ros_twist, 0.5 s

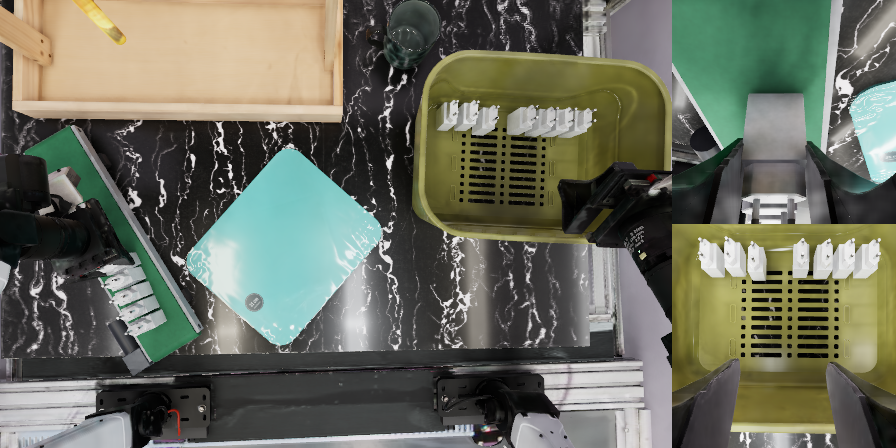R 360 -334 274, 77 -4 -63, -6 -100 0, 56. L 268 339 87, -8 -3 -100, 42 -91 -1, 36. Camera 313 0 741, 1 -4 -100, -2 -100 4

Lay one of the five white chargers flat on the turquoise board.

right_twist: {linear: {x: 0.000, y: 0.000, z: 0.000}, angular: {x: 0.00, y: 0.00, z: 0.00}}
right_gripper: {position: 0.056}
left_twist: {linear: {x: 0.030, y: -0.022, z: 0.095}, angular: {x: 0.09, y: -0.44, z: -0.05}}
left_gripper: {position: 0.025}
